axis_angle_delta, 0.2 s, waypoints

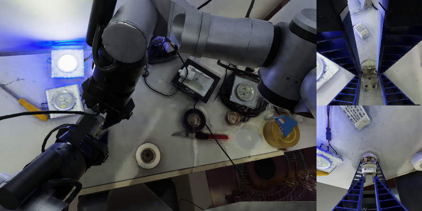R 229 40 60, -33 28 -90, -63 -77 0, 23. L 224 44 14, 50 -44 -74, -67 -74 0, 36. Camera 135 6 623, 20 -20 -96, -17 -97 17

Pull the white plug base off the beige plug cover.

right position: 0.4 -1.1 1.1; rotation: -0.92 0.30 0.27 0.2; gripper: 0.0
left position: 0.0 0.0 0.0; gripper: 0.0
